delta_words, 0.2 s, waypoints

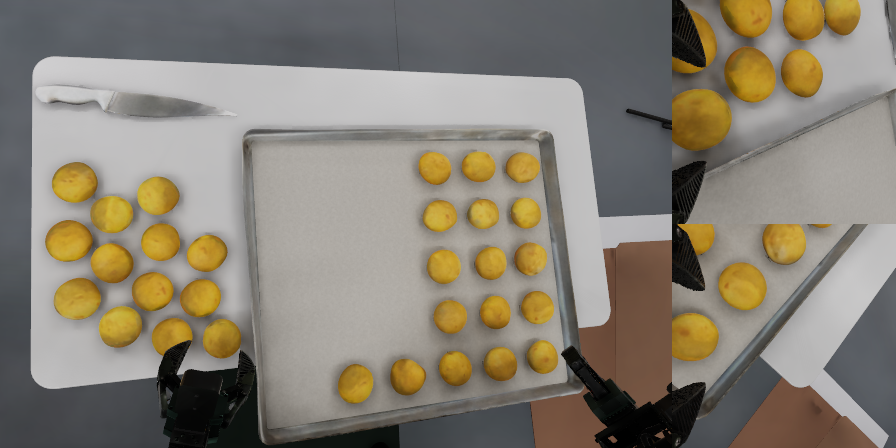R 659 733 -168, 35 87 36, 72 0 -69, 83. L -27 790 -118, 15 80 58, 97 -2 -22, 84. Camera 857, 22 97 12, 97 -23 0

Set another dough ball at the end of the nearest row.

R right 0 open 1 L left 67 down 2 away 22 tipnear 1 ccw 8 close 1
